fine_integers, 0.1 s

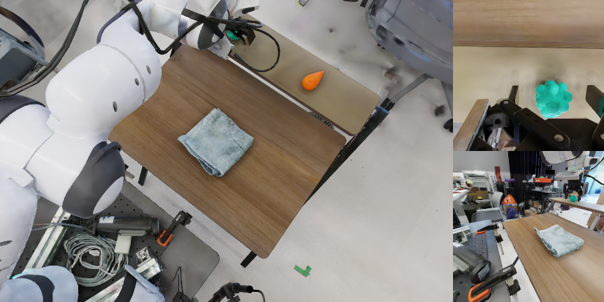R 849 100 142, 30 2 -95, -7 100 0, 86. Camera 381 -259 948, 22 18 -96, 64 -77 0
84921,10016,14246,-1047,28328,112,8579

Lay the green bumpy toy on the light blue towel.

85353,10004,14142,-1275,28000,190,4478
